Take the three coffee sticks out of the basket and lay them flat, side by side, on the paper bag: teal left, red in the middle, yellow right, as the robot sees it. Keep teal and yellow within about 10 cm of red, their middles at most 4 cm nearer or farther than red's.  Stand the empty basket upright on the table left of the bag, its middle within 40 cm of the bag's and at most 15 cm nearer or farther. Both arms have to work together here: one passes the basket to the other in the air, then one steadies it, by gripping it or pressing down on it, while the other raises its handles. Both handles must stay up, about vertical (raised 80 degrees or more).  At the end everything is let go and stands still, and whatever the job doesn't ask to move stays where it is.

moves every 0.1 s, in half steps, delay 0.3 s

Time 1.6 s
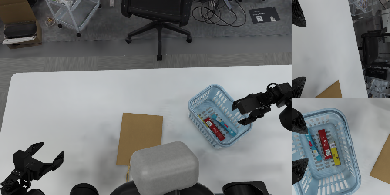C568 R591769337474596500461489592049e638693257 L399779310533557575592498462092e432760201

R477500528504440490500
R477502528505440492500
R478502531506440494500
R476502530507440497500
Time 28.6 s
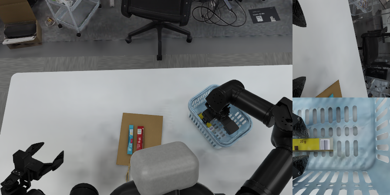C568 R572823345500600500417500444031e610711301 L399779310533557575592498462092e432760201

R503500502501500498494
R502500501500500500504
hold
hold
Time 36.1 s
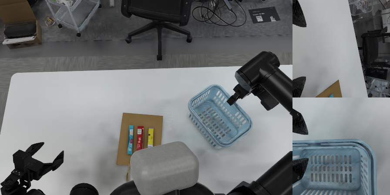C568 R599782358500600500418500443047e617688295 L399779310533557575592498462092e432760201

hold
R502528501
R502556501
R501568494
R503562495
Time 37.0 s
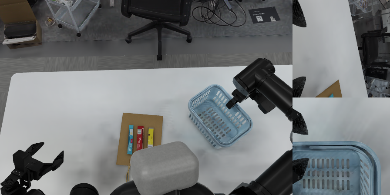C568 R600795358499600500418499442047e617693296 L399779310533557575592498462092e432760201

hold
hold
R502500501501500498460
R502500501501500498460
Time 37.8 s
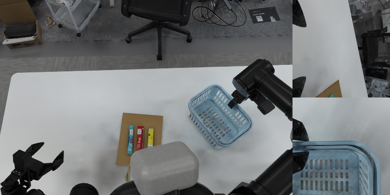C568 R600795358500600500418500443019e616692297 L399779310533557575592498462092e432760201

R501502498500500500484
R501474498498500503490 L518492504496514507460
R500446500495500508490 L534482510491530514460
R497422501494502510490 L554472515489546521461
R490414501495504511490 L563468516486556526477e381446517
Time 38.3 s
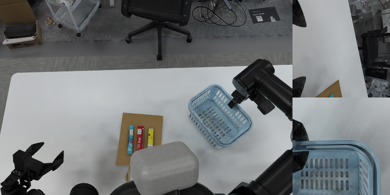C568 R600795357500600499418499442018e616691297 L399779310533558575592498460090e430759201

R456436487497512508490e492458497 L569466518485560528492e367436535
R425460472500520504490e490470501 L569468518485560528500
R407478460498522503490 L569468518485560528500
R406486462501524503490 L568466519485560528500
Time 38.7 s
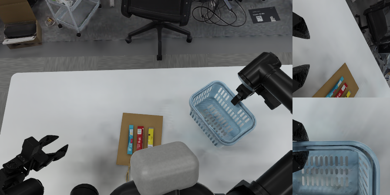C568 R598782356493600495417491445017e616685296 L410773313545569556574506433050e412752204

R397494457501526503490 L571468519489560529500
R399496451499528502490e501466487 L571472519492562528500e414396607
R403496444497526501490e499464487 L573476515494562525500e430386607
R408496447498524499490 L568478516497562527500
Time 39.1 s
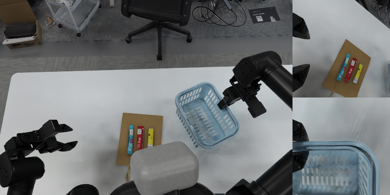C568 R580779348491599496409490459017e615682296 L424766317548583528538509408049e389737220

R407498449499524502490 L569484515501562524500
R404498447499522502490 L570486513502562523500
R404496447499522502490 L571492511505562522500
R401496447499522502490 L567494514508562521500
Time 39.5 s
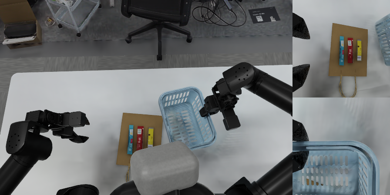C568 R559779339489599498403489479017e615677294 L439761320541591506493509401049e377714241

R420496459499516502490 L567500509510562518500
R438494468499510502490 L570504509512562515500
R468496487 L576504507511564512500
R487496494 L576504510512564510500
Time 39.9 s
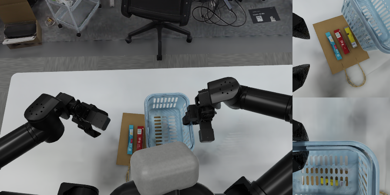C568 R541779329489599499401489496017e613674295 L455759322528596495449511415049e379685262

R496496502 L578506511515562510500
R496496502 L579506509515562510500
R495496504 L580506508514562509500
R495496504 L579504509514560509500
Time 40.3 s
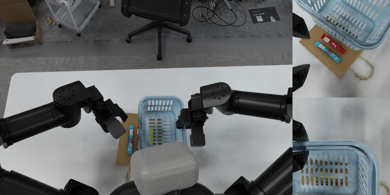C568 R535779326488599499401488499017e610673297 L470760324518598494416512447049e391670279

R496496502 L562504506510546506500
R498498503 L546502505508534505500
L524502503503518502500
L511500502
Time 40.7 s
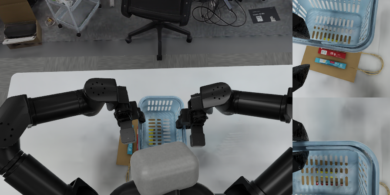C568 R535779326488599499401488499017e610673297 L485761326510599498401510488049e406664292

hold
hold
hold
hold
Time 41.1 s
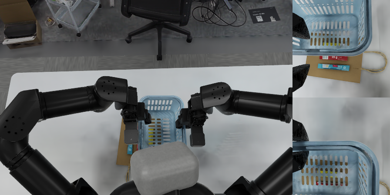C568 R535778326488599499401488499017e610673297 L489761326508600500400508500049e411664296

L504520500501500506500
L508540503501500510500
L503554499499502509500
L498560499
L496554500
L495544497
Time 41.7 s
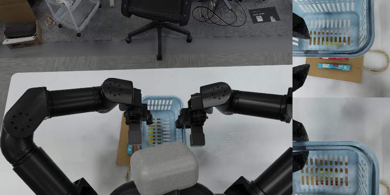C568 R535778326488599500401488500017e610673297 L490766327505600500400505500049e415664299

L495528497498500499460
L498516496498500499460
L497506498500498500460
L497502501499498502479
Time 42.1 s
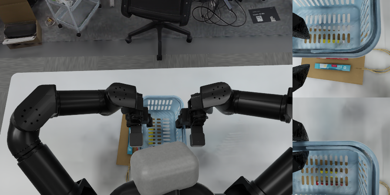C568 R535778326488599500401488500017e610673297 L490775327504600500400504500045e417668302

L500500500500500500485
L499500502500500500485
L500500500500500500485
hold
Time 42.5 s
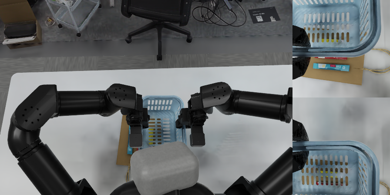C568 R535778326488599500401488499017e610673297 L490776327504600499400504500016e417669303

hold
R498498499500500500530
R498496499500500500530
R503472499500500500526
R508448498501500498511
R501428503502500501495
R493420500502500504493
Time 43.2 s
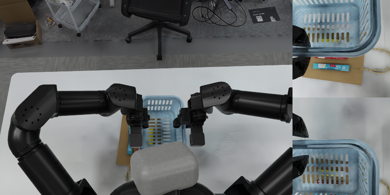C568 R534777326487599499401487499039e611672296 L490776327504600499400504500017e417669303

R455452500502500515494 L468500499
R418486496501500524500 L438500497501500498490
R403512486498500525500 L403500493500498496490
R402520483498498525500 L386500490500498493490
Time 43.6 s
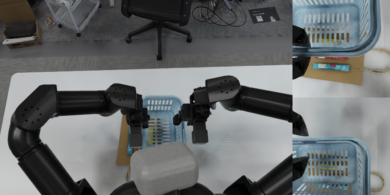C568 R532763326484599500401484499040e612668293 L489776326504600499400504500017e415669301

R404524484498498525500e478536536 L379500490500498493490
R404524484498498525500e478540536 L379498490500498493490
R400524482497498527500 L378498492500496496490
R402524483497498527500 L377498496501496494490
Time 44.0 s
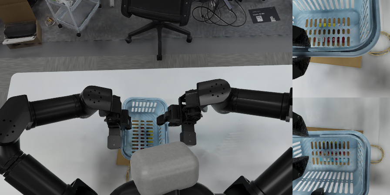C568 R512764325465594501406465499039e608671297 L469776325507600500400507501016e399673291

R406526484497500524500 L378498494500496493490
R411528487498500522500 L378500494500496493490
R418530488499500521500 L380500496501496494490
R425532491498500518500 L380498496501496494490
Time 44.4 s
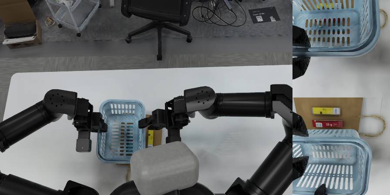C568 R491767323446584500416446499039e602678304 L444776323510599499401510501016e384682273

R432534492499498513500 L383504498501496494490
R437536496498500511500 L391512497503496492490
R447534498499500509500 L429538500501496494490
R456532498500500507500 L463558503
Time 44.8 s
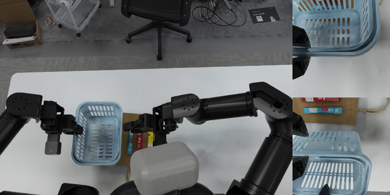C568 R473772321434575500425434499039e594686310 L419777321513599499401513501016e377692260

R478520501 L490564496
R494510499 L499562497
R502504501 L505546496
R502504501 L504534493
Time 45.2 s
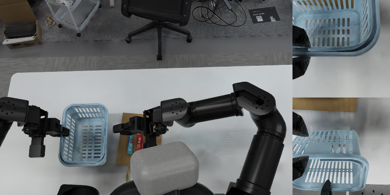C568 R463777321429571500429429499039e587692314 L406786321516599501401516499016e376697256

R504506500 L504516498
R504506500 L504506498
R504506500
R504504500
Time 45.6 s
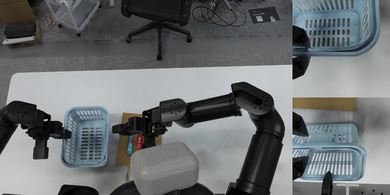C568 R462777321429570500430429499039e586692314 L405794321516599501401516499016e376697258

R503504502
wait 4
L499498497500500500530
L499498497500500500530
R486514500 L496474500500500500526
R469528500 L492450502500500500511
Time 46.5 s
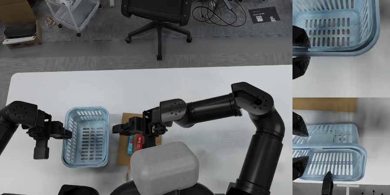C568 R463778321429571500429429499039e586693315 L406794321516599500401516499017e376697258

R460536496499498502500 L489430514501494498500
R462538497 L491420518501490498500
R463536498498498499500 L507440538493466496476
R464534497 L525462551485444493476
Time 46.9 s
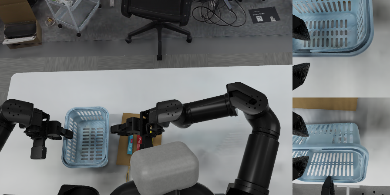C568 R459781321429571500429429499039e582695316 L405788319517599498401517499044e376696257

R466530498e475544503 L526486549480436494481
R469528497e481548500 L532494546478436493492
R479512496498500503462 L535498546478436493500
R489500495501498503462 L538496548478438493500
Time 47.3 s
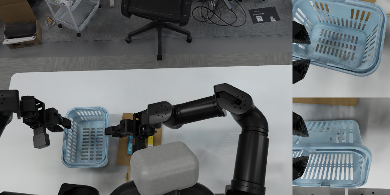C568 R452789321430571499429430498039e575700317 L410777328522597498407521469025e377692260

R494494499501500503472 L540496546476438492500
R498498499500500500487 L538494548479438492500
R498498499500500500487e507518497 L538496548479438492500
R498498499500500500487e509522496 L542496550479436492500
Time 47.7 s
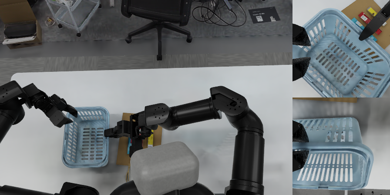C568 R449791321429571499429429498014e573706317 L418776338531595495434518427021e379688266

L534510540483444494500
L527524529484450495500
L513538513487464494500
L505542503490476496500
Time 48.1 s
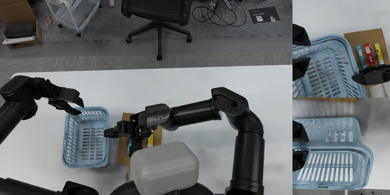C568 R449791321429571499429429498014e574708317 L425775349539592498476508403021e382684272

Re507518497 L498526499497486498500
Re507518497 L500506500
L501498503
L500496504
